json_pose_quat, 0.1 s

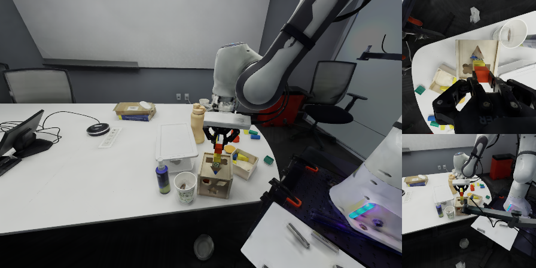R 431 147 234, 0 0 -100, 78 62 0, 30. Camera 162 524 598, 58 -59 -56, -69 -72 4
{"arm": {"position": [0.431, 0.147, 0.234], "rotation": [0.000, 0.433, 0.901, -0.002], "gripper": 0.030}}

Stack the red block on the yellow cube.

{"arm": {"position": [0.431, 0.145, 0.219], "rotation": [0.000, 0.439, 0.898, -0.001], "gripper": 0.000}}
